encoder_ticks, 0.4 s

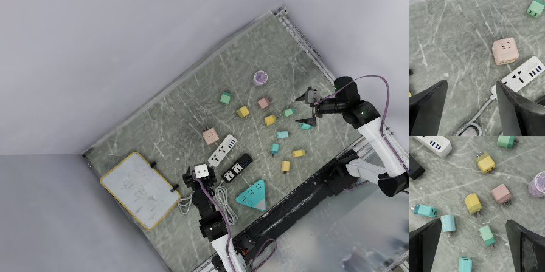R joints -9 78 68 -42 -49 -42, 335 -246 225, 53 68 -51, 78 -63 -2, 80. L joints -13 78 63 -13 9 5, 399 192 231, 81 -35 -46, -39 -92 0, 60. Camera 408 153 1347, 6 -5 -100, -61 -79 0
1943,2933,2826,1569,1486,1573,80,1905,2936,2768,1895,2156,2110,60

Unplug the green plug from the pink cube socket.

1943,2929,2820,1576,1489,1571,80,1915,2936,2760,1885,2146,2107,61
